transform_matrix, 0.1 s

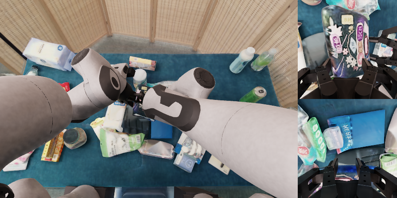R 409 -44 124, 5 30 -95, -99 15 -1, 36. L 406 51 151, -9 -48 -87, -13 -86 49, 62. Camera 147 2 851, 38 1 -93, 6 -100 2
right matrix: -0.143 -0.988 0.051 0.409 -0.942 0.152 0.301 -0.044 -0.305 -0.005 -0.952 0.124; gripper: 0.036
left matrix: 0.988 -0.127 -0.086 0.406 -0.152 -0.862 -0.484 0.051 -0.013 0.492 -0.871 0.151; gripper: 0.062

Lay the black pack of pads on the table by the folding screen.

right matrix: -0.159 -0.986 0.051 0.409 -0.933 0.167 0.318 -0.079 -0.322 0.003 -0.947 0.136
left matrix: 0.984 -0.132 -0.116 0.420 -0.172 -0.854 -0.491 -0.001 -0.034 0.504 -0.863 0.147
